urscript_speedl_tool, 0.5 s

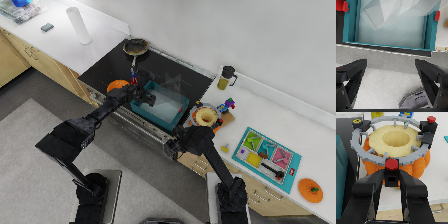R 151 935 440, 64 31 70, 74 0 -67, 22. L -108 778 536, 21 88 43, 90 -1 -43, 78. Camera 1082, 1 86 51, 100 -1 0

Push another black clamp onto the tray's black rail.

speedl(in_tool([0.037, 0.009, -0.031, 0.41, -0.35, -0.05]), a=5) # right
rq_move(255) # right
speedl(in_tool([0.000, 0.000, 0.000, 0.00, 0.00, 0.00]), a=5) # left
rq_move(0) # left
